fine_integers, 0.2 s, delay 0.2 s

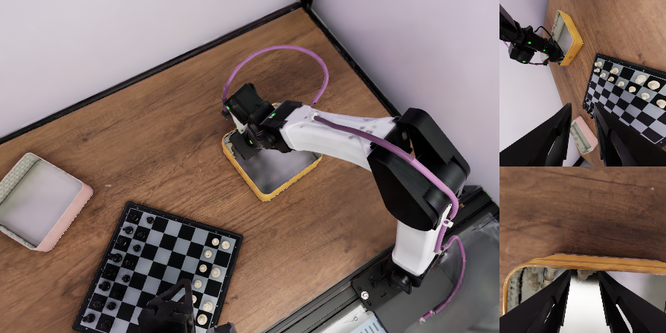R 439 -183 23, 40 6 -92, 16 -99 0, 38. L 188 80 199, 53 -49 -69, -60 36 -71, 29. Camera 152 -9 750, 29 -19 -94, -52 -86 2
43934,-18343,2256,-30385,-2395,-6336,3779,18770,8033,19876,-12455,23628,-10745,2935

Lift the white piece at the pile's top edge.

44140,-18309,2256,-30353,-2149,-6419,3904,19624,7863,20578,-12300,22881,-11252,3048
